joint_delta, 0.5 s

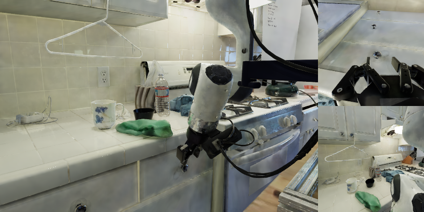R joints 3 32 15 -143 -120 148 136, 399 117 -80, 42 -23 -88, 10 97 -21, 60. Camera -28 669 249, 71 -67 -20, -69 -73 0

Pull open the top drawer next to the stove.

R494590476572443493522499
